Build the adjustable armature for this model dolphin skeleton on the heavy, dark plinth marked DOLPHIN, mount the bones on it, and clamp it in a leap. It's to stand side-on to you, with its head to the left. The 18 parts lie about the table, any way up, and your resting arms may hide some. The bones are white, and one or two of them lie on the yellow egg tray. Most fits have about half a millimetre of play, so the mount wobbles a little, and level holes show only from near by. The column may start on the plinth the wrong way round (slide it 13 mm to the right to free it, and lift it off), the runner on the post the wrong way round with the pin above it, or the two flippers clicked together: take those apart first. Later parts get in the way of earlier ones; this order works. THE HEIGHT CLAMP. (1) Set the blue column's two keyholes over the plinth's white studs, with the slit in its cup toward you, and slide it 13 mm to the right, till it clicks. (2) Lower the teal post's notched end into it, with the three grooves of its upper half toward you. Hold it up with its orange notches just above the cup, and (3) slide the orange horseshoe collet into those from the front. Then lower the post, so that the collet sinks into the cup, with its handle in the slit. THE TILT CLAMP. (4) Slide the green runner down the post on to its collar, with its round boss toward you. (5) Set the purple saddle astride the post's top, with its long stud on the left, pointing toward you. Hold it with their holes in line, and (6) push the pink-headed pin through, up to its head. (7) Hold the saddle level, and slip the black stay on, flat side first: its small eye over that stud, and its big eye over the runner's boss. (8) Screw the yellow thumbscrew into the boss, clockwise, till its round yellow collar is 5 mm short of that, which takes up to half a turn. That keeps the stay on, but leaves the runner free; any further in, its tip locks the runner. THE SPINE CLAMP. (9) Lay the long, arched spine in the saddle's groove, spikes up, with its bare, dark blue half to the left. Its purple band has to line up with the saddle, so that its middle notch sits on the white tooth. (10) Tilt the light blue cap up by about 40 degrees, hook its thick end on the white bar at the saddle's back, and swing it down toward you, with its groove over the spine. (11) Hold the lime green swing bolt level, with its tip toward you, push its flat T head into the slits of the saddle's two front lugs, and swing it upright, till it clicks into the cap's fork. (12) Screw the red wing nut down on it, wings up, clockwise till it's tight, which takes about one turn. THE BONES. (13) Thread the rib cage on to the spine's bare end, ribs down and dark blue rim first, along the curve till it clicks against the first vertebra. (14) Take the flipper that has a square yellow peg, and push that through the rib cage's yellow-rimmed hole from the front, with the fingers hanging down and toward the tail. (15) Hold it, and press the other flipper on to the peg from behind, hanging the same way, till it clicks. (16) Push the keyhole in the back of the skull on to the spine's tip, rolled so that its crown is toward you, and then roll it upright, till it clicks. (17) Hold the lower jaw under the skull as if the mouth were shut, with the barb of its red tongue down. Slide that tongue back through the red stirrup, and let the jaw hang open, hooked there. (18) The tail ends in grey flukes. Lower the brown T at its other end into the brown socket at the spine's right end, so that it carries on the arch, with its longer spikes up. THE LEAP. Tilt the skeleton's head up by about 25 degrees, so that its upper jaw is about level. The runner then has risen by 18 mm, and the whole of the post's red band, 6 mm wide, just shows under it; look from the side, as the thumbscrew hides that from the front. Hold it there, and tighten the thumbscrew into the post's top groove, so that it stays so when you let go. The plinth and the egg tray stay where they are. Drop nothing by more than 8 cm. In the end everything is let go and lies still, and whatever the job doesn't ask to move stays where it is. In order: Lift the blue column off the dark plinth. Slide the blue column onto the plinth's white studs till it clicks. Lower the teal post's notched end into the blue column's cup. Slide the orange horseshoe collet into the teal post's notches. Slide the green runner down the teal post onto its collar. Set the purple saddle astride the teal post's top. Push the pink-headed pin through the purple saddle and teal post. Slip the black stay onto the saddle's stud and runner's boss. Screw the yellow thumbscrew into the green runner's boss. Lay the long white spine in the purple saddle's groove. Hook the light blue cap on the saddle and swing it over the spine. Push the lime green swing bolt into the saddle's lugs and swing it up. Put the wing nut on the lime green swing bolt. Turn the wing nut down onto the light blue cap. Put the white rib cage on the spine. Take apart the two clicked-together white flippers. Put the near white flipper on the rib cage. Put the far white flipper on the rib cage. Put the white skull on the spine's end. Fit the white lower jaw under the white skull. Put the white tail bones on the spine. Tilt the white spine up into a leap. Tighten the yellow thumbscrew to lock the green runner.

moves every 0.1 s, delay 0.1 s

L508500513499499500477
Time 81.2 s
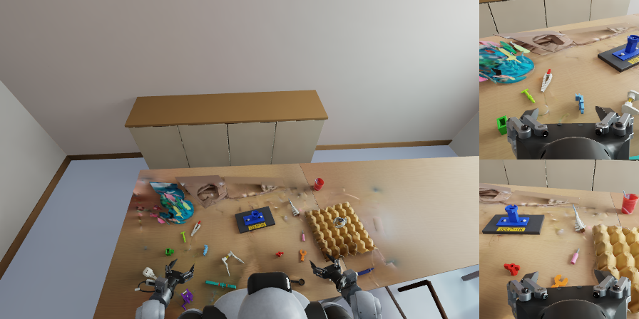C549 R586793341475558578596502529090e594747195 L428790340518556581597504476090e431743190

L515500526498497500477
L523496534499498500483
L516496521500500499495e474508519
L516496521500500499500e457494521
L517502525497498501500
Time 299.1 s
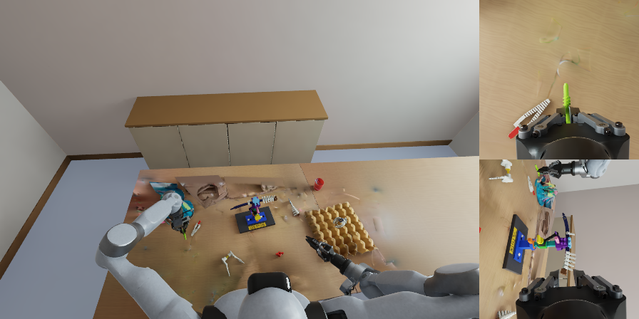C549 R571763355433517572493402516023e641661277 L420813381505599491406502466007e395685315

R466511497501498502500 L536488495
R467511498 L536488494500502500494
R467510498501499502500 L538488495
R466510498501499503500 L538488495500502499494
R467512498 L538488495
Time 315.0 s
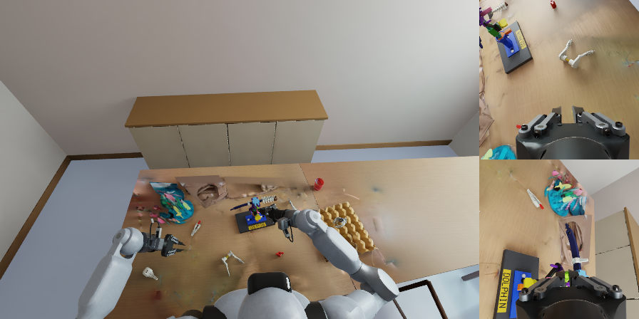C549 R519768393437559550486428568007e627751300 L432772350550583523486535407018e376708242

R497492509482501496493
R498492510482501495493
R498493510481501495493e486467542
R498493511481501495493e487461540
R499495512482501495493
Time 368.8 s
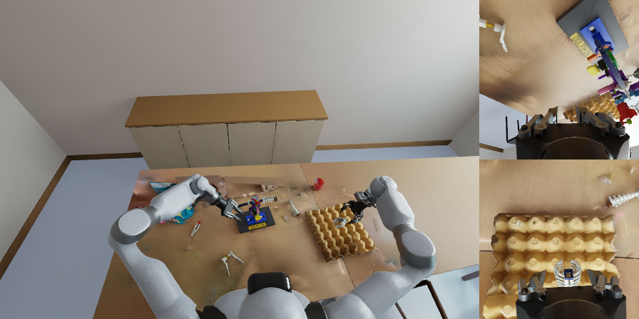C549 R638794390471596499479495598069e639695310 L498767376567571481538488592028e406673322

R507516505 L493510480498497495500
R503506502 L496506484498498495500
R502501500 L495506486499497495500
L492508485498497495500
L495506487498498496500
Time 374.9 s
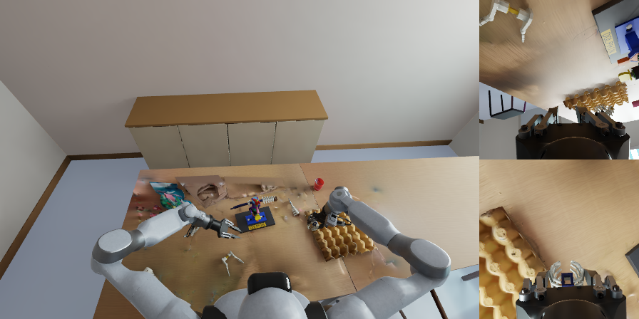C549 R594796383478597506408478532057e643691302 L498779361581557487524488596028e391686311

R467495492506481499490
R467496490506481499490
R467496490506481499490
R467496489506481499490
R468495490506481499490
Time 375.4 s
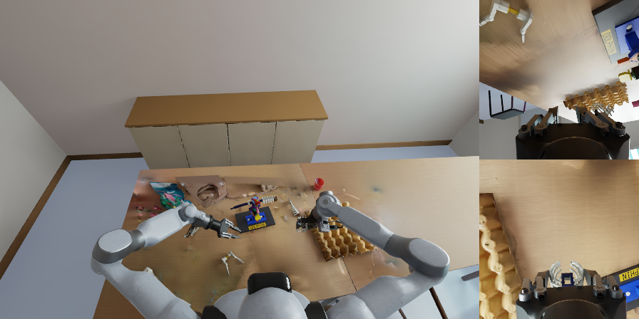C549 R577793381478597510402478497057e642690304 L498779361581557487524488596028e391686311

R470496489505481499490e490478511
R470496489505481498490e489481512
R471496490506482498490
R469496490506481499490
R469496490506481499490e489487512
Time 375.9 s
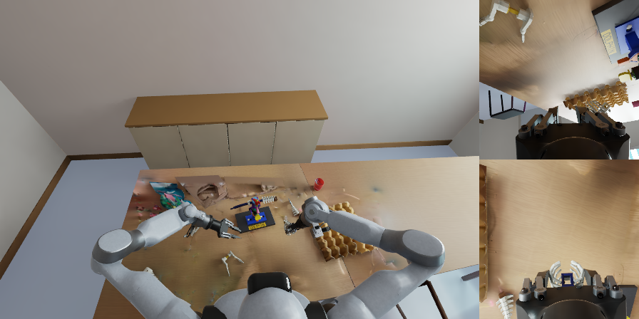C549 R561791377477596513409483463057e638683309 L498779361581557487524488596028e391686311

R470496490506481499490
R470496490506482499490
R469496490505482499490e484486515
R468496490505481499490e480481517
R472496491506482498490
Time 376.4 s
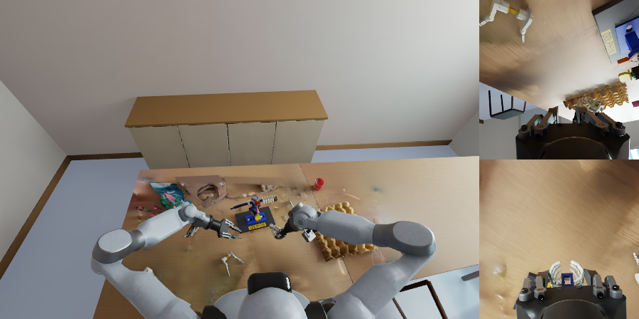C549 R544789373474595515426490433057e632678315 L498779361581557487524488596028e391686311

R471497490506482498490
R469496490506481499490
R469496490506481499490e474478515
R482497494504489499490e476474510
R487498496504491498490
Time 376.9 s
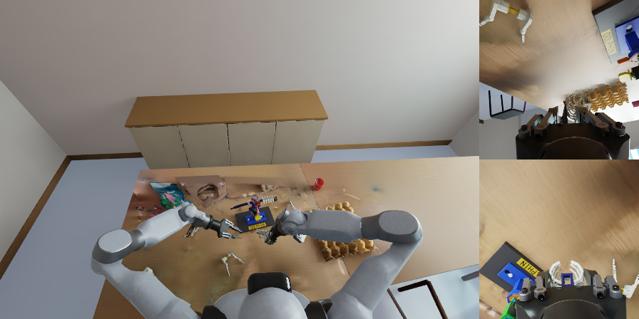C549 R528787369471594516451500413057e622671323 L498779361581557487524488596028e391686311

R484498495504490499490
R481497493503489499490e476479508
R489498496501493500490e476476504
R494498499502494499490
R494499500503495499490
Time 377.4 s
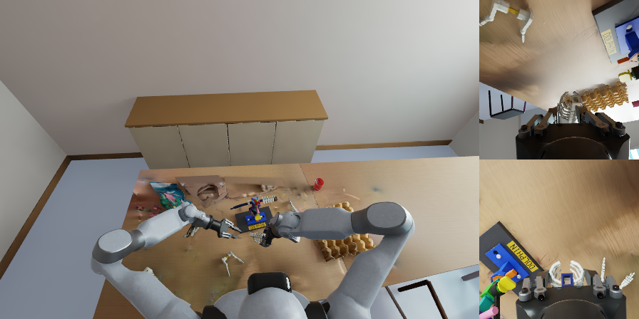C549 R521787366470594516465505407057e612662326 L498779361581557487524488596028e391686311

R491498498502495499490e482485503
R492498498502495499490e480482502
R496499500502496499490
R496499499501497500490
R495499499501497500490
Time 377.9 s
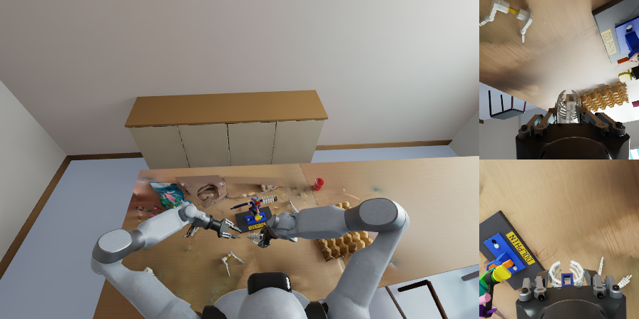C549 R517786366469594517472508404057e606657327 L498779361581557487524488596028e391686311

R494499499501496499490e485488500
R494499499501497500490e484487500
R499498502
R502499501
hold
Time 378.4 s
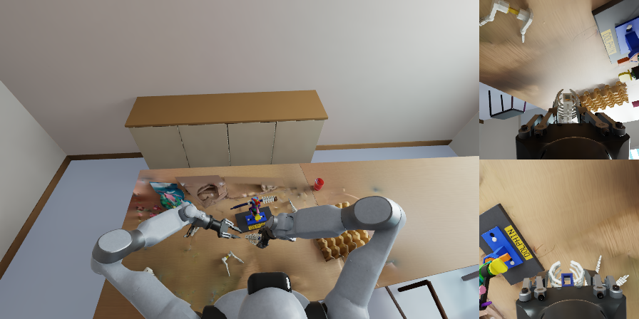C549 R515786365469594516477509403057e602654327 L498779361581557487524488596028e391686311

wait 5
L506504500
L511508500501500501500
L513509499
L510505498
L508505498
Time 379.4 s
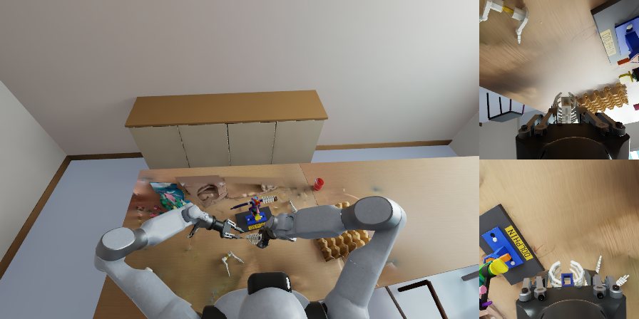C549 R515786365469594517476509403057e602654327 L502782361580558487524487596028e393687314

L507504498
L507504498
L507503498
L507503498
L507503498
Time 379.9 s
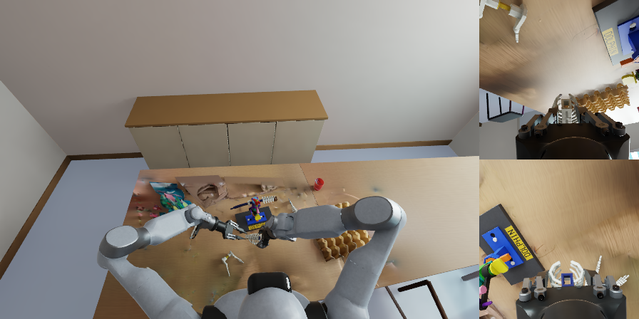C549 R515786365469594517476509403057e602654327 L505784361580558488524487596028e394688315

L505503498
L503501498500500500472
L502500498500500500472
L501500498500500500482
L501499499500500500484
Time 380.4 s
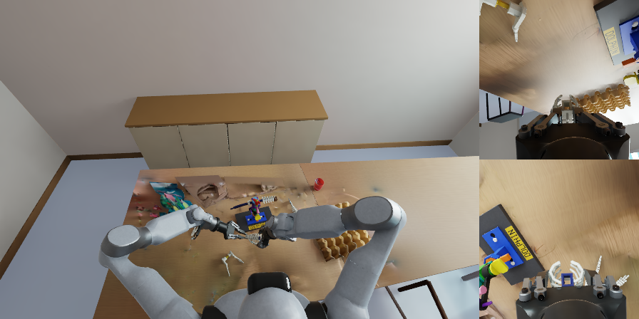C549 R515786365469594517476509403057e602654327 L506784361580558488524487596016e395688316

L501499499500500500484
L501499499500500500484
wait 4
R500500501500500500514
R499500501500500500512
R499500501500500500511
L499500502
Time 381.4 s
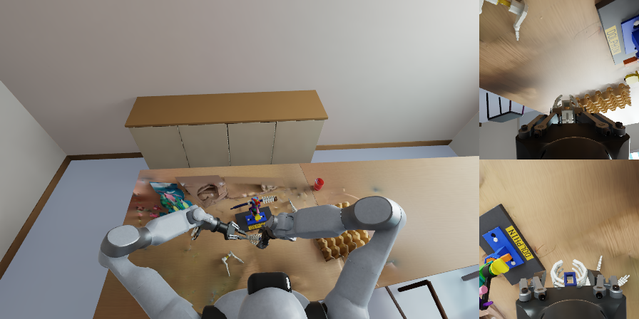C549 R515786365469594517476509403067e602654327 L506784360580558487524487596016e394688316

L499501502
L499501502
hold
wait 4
R504490497
R507480495
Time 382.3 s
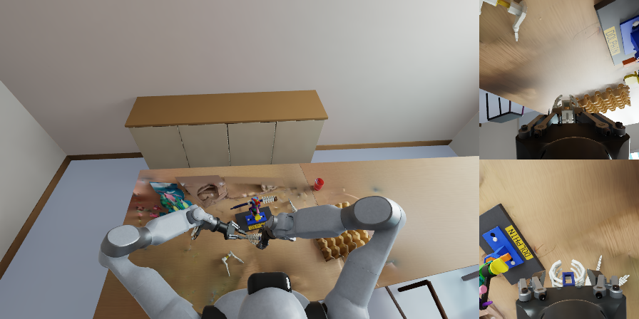C549 R515785365469594516477509403068e602653326 L506784361580558488524487596016e395688316

R509473496
R509474496
R512475504502500501500e508481475 L488501509499497498490
R516476512502500502500e510484474 L476503517498494495490
R518479516502501502500 L471506521498493495490
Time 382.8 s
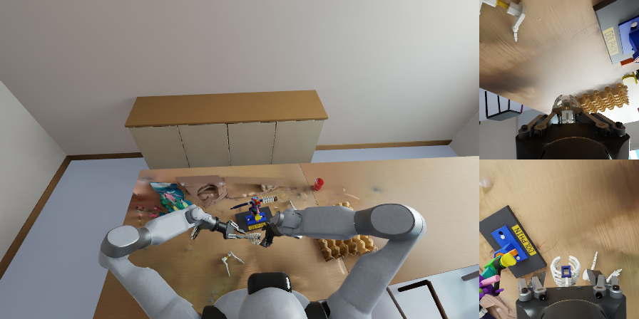C549 R520773364468593517477509403068e608646316 L504784363582556489522487597016e394689315

R518478520503501503500 L471507520497493496490
R519477521503501504500 L471506520497493495490e490519490
R521476522503501504500 L470506521498493495490e490521489
R524477520504501504500e520500475 L470505522498492495490
R526478518504501505500e523503473 L471504522498492495490
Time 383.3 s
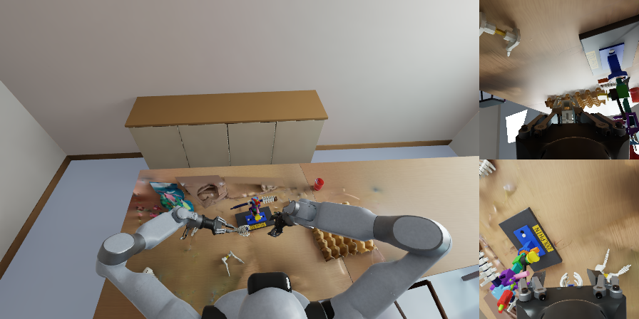C549 R529762373462590520476512404068e618645305 L490786372588548496510490599016e390697311

R527480516504501505500 L471505521498493495490
R529481513504501505500 L470506520498493495490e496521493
R531481510504501506500 L469506521498492495490e496524492
R532482509504502506500 L470505521497492495490
R533485506505502506500 L471505521497493495490
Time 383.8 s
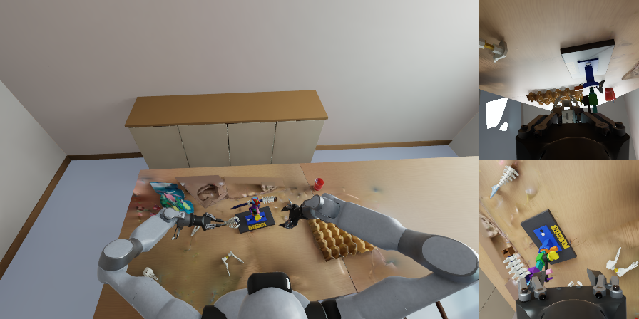C549 R543752378454585526475516405068e630650290 L477788383592539506496494600016e388705309

R534486502505501506500 L470505522498493495490
R533488500504501506500 L471507521498493495490e501522498
R533489498505501507500e529542461 L485502517499495497490e500518497
R535492495505501507500e530553458 L500495515499496498490
R532493493504501507500 L508491513499497498490
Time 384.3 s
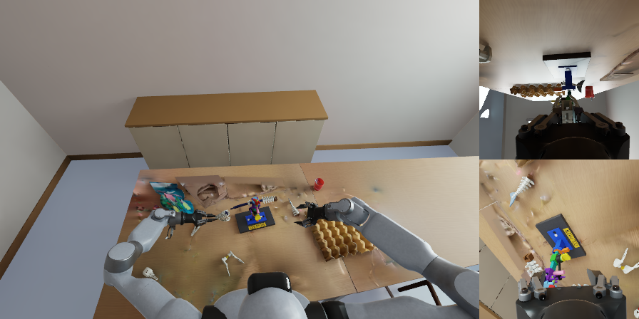C549 R560745378446577534472521406068e643663272 L467789392594533514486499599016e389713309

R531494491504501507500 L505495507
R530497491499498504500 L502497502
R524502496e491479495 Le498506496
R509501502e496492500 Le498506496
R502501500
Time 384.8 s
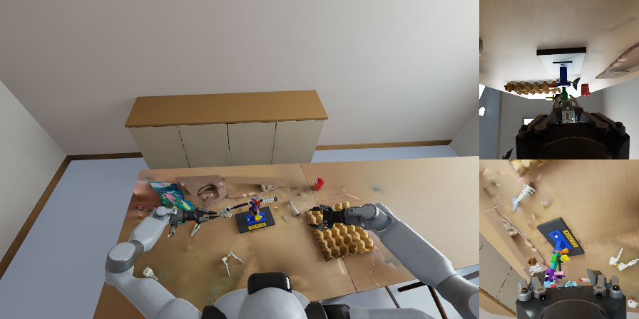C549 R572743374440573533472520406068e644666261 L468788395594532515484499599016e389714309

hold
hold
hold
hold
hold
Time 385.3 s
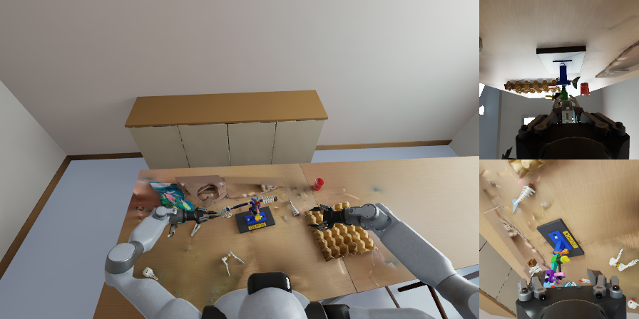C549 R573744374440573533472520406068e644665261 L468787395594531516484499599016e389714308

hold
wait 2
L503497498500499502490
L507493497500498505490
L507492498501499503490
L505494499
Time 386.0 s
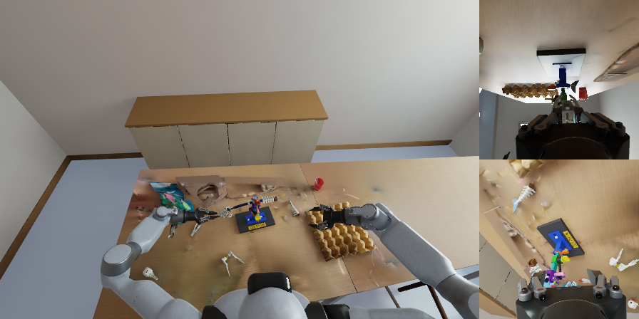C549 R573744374440573533472520406068e644665261 L469787394592535517482499598016e387712306

hold
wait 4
L502498501500500501490
L504497501499500503490
L504497501
L504496501500501502490
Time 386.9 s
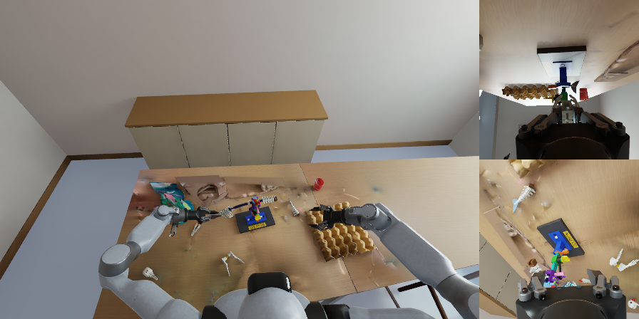C549 R573744374440573533472520406068e644665261 L471785394591537517482498598016e387711306

L504498500
L505496501499500501490
L505497500499500502490
L506496500499500503490
L505497500
